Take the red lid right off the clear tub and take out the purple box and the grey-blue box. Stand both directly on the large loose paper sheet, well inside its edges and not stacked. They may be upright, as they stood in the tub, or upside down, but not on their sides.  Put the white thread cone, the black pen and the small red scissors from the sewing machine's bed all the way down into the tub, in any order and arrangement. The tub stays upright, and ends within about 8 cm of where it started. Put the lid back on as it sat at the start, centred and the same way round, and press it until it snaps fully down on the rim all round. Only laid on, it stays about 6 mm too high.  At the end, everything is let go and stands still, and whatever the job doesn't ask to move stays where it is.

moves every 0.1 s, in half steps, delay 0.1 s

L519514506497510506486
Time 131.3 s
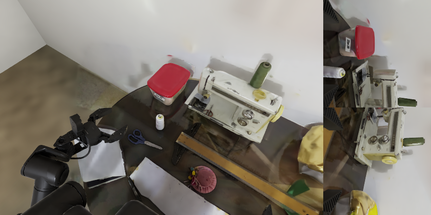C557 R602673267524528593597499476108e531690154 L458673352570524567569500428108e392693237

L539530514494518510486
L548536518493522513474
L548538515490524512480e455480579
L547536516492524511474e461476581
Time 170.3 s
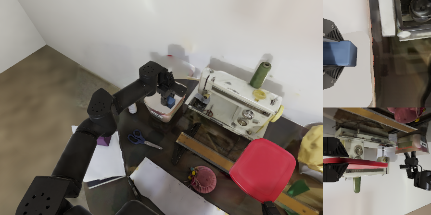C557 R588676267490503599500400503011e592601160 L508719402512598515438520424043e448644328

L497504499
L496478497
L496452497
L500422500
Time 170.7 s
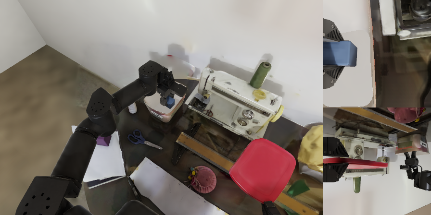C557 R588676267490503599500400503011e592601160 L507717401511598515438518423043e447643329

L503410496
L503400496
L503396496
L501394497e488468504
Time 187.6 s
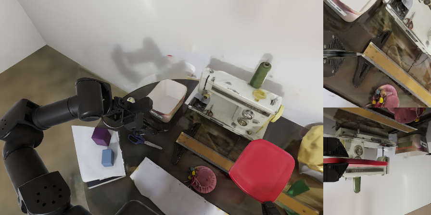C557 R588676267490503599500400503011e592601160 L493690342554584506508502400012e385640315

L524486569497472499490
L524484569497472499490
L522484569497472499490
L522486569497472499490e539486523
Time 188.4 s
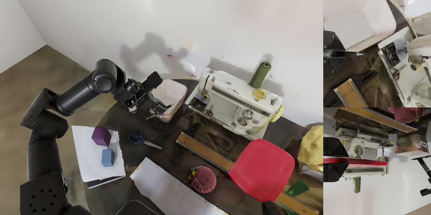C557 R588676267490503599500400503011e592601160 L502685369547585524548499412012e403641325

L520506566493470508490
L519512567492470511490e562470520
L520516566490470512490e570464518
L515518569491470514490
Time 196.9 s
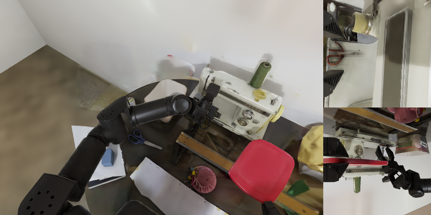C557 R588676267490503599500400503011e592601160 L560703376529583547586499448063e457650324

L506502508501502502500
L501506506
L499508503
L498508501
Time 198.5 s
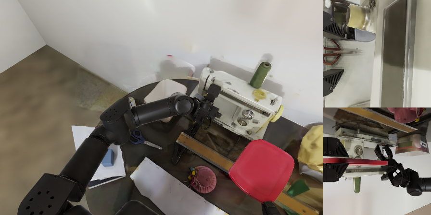C557 R588676267490503599500400503011e592601160 L561706377529583548585500448058e459649324

L496500502500500500480
L496502502500500500484
L498502501500500500484
L498500501500500500484
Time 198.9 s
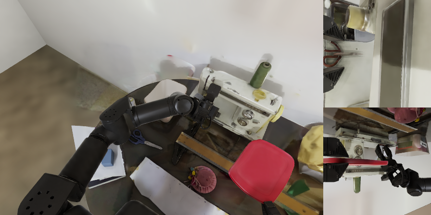C557 R588676267490503599500400503011e592601160 L561706377529583548585500448051e459649324

L495494494
L489488488
L486476473
L483464466
L481458463
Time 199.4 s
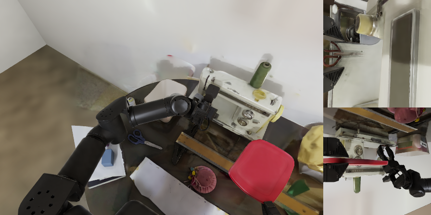C557 R588676267490503599500400503011e592601160 L558703374528583548585501448051e455650325

L481458463
L493474477
L502488490
L500496500
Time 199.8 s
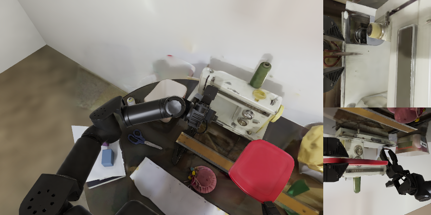C557 R588676267490503599500400503011e592601160 L554698368529583548585500447051e450651326

L501494502
L503494501
L503494501
L503496501
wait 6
L471492497500502500490
L444486493498504501490
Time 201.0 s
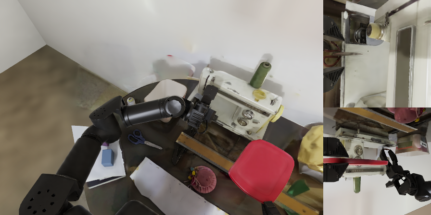C557 R588676267490503599500400503011e592601160 L554697368530583547585500447051e448651327

L430484495499504503490
L434484489499506503490
L434484489498506501490
L433486492498506501490
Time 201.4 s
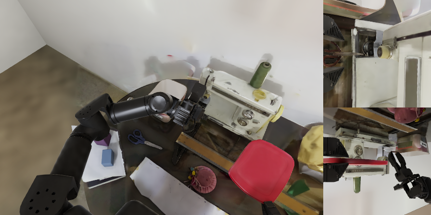C557 R588676267490503599500400503011e592601160 L541693367530584545583500445051e436651329

L431486493499506503490e430478504
L431484493499506503490e429474503
L436484499501506502490
L441490503499506503490
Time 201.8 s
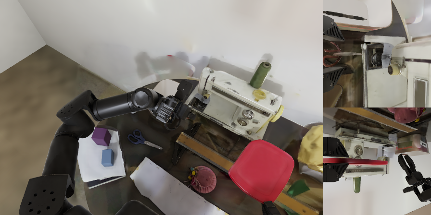C557 R588676267490503599500400503011e592601160 L527690365531585543581499442051e423647329

L450492521499506503490
L458492537499506503490
L466496556
L471498567498502501490
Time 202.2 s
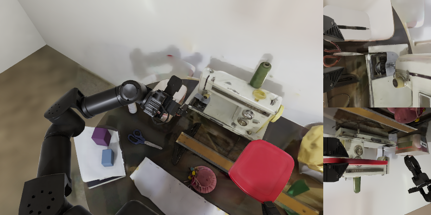C557 R588676267490503599500400503011e592601160 L518688370532586540578500438051e416644329

L473502570498504501490
L474500572499504503490
L476500566
L475500569499502503490
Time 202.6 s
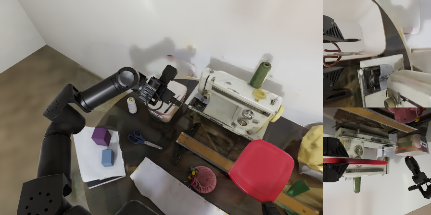C557 R588676267490503599500400503011e592601160 L513688384533586538576500435051e417641330

L478508561498504501490
L478512554498504501490
L483530538
L489544526
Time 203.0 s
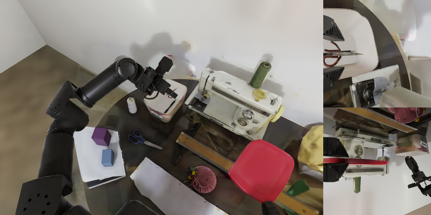C557 R588676267490503599500400503011e592601160 L509690396534587537574499433051e421638330

L494564510
L496576500
L495580496
L493574495
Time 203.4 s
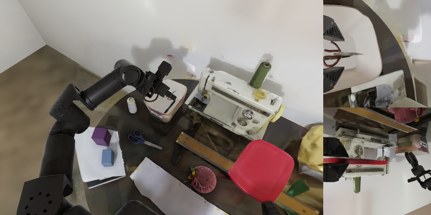C557 R588676267490503599500400503011e592601160 L509701399534586537574499433051e421642330

L494550497
L495542496
L497540499
L495544496
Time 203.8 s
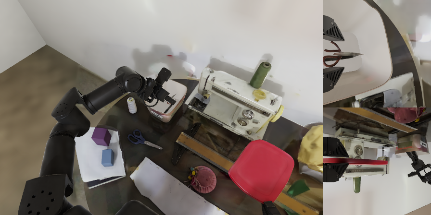C557 R588676267490503599500400503011e592601160 L509710399534587537574499433051e420646329

L495534496
L496528497
L496524497
L496522497
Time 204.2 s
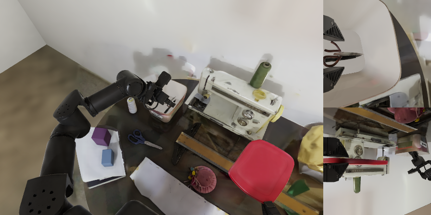C557 R588676267490503599500400503011e592601160 L508716398534587537574499433051e420648329

L496522497
L496520497
L496520497
L496518497
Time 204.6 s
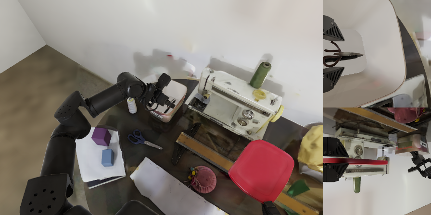C557 R588676267490503599500400503011e592601160 L508719398534587537574499433051e420649329

L496514497499500503514
L496510497499500503509
L496506497499500503506
L496506497
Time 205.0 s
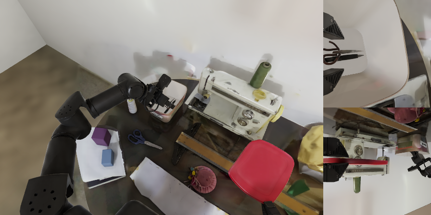C557 R588676267490503599500400503011e592601160 L509720398533587536574500433059e421649329

L497504499
L497504499
hold
hold
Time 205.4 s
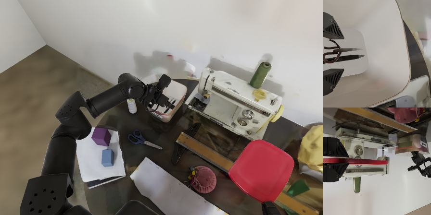C557 R588676267490503599500400503011e592601160 L508720398533587536574500433059e421649329

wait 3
L496454497
L494408492
L496378497
L494380497
L483398493503496496500
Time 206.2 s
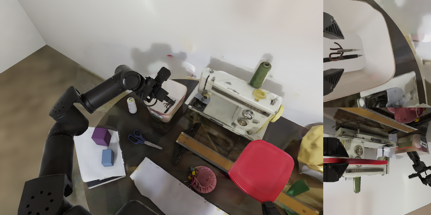C557 R588676267490503599500400503011e592601160 L506704396532588535574500433059e419643329

L475412495504492495500e474488498
L459444490504486498500e459502490
L452464486504482495500
L440484484505480497505
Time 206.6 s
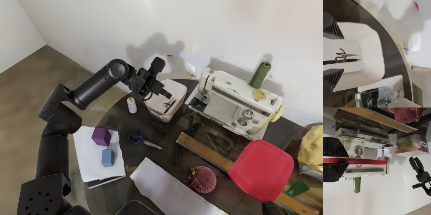C557 R588676267490503599500400503011e592601160 L500689394530586540579500439059e412640328

L436490481505478497505
L435496479505476497506
L435498479505476497500
L437502478506478499500
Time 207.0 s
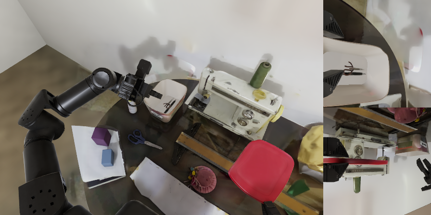C557 R588676267490503599500400503011e592601160 L486687391524584548589501454064e397642323

L437506478506478499500
L437514478505476497500
L437518478504476498500
L443520480504480498500
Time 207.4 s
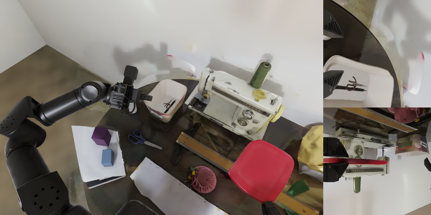C557 R588676267490503599500400503011e592601160 L472688388516581556596501471065e384640315

L452518482504482498500
L460518484502486499500
L478512489500492500500
L480508492501494502500
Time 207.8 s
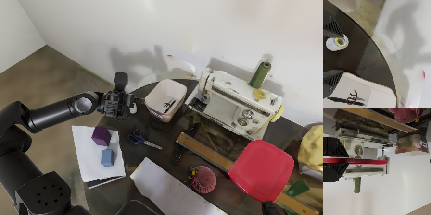C557 R588676267490503599500400503011e592601160 L463691385511580559598500482065e377638309

L480508492502492499500
L478508493502492499500
L485508492500494500500
L487506493
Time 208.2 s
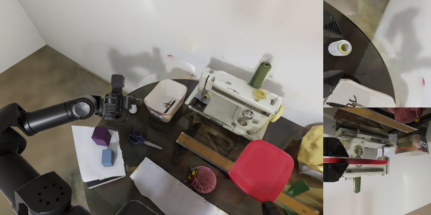C557 R588676267490503599500400503011e592601160 L460692384508579561599500488065e375636306

L486506494500496500500
L487506496502494499500
L488508495
L490506494500496500500
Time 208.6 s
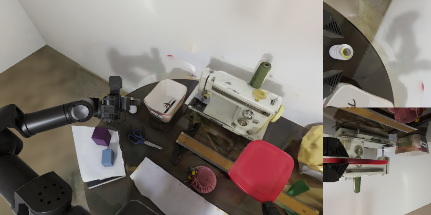C557 R588676267490503599500400503011e592601160 L457692384506579562600499491065e373635305

L494502497
L498502496
L497502499
hold
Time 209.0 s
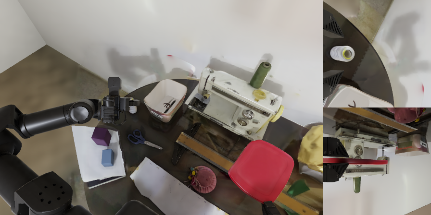C557 R588676267490503599500400503011e592601160 L456693383506578562600499492065e373635305

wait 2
L503524514
L504548529
L505558531
L504554529
L505546527
